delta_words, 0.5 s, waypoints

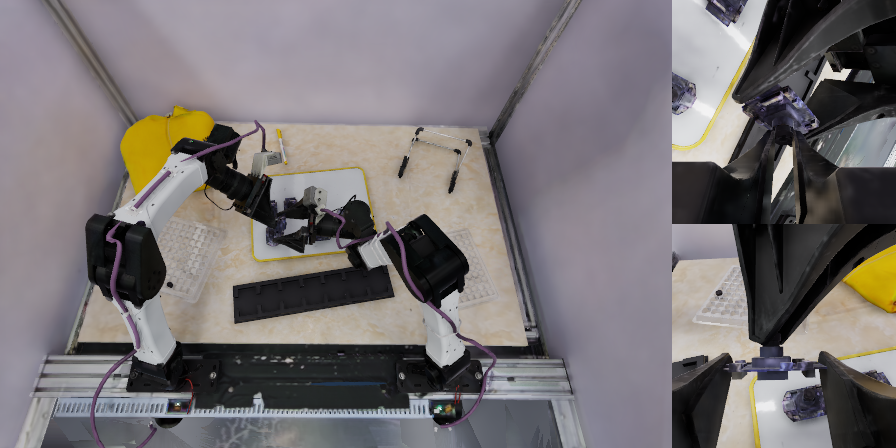R -121 790 404, -99 -9 7, 7 2 100, 64. L -138 771 409, 74 67 -10, 53 -66 -53, 13. Camera 931, 2 89 46, 100 -2 0

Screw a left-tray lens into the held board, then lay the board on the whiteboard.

R up 5 away 4 tipaway 1 cw 1 tipleft 1 close 41 L right 6 up 6 near 5 tipaway 47 cw 43 tipright 4 close 13
